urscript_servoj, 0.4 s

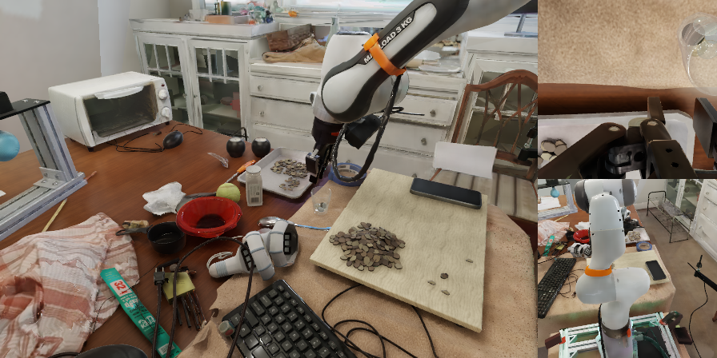R joints 1 30 -12 -110 11 148 -16, 651 -130 91, 15 -2 -99, 6 100 -1, 27. Camera 382 535 501, 46 -73 -51, -85 -53 0
servoj([0.0092, 0.5160, -0.2168, -1.9251, 0.1955, 2.5781, -0.2752])
rq_move(178)

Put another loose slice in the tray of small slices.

servoj([0.0653, 0.2904, -0.2310, -2.2545, 0.1125, 2.6564, -0.2889])
